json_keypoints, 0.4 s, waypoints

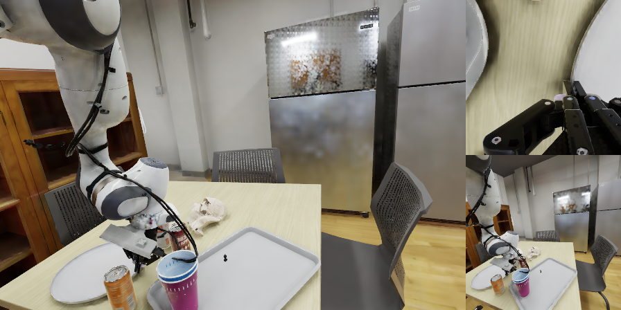R 451 146 23, -3 34 -94, -10 93 35, 5. Camera -20 -358 490, 91 33 -25, 31 -94 -11
{"arm": {"points": [455.2, 105.0, 135.4, 452.3, 135.0, 18.5, 449.9, 157.9, 27.1]}}

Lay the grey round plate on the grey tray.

{"arm": {"points": [455.1, 102.6, 143.6, 452.1, 134.4, 27.5, 450.2, 153.1, 34.4]}}
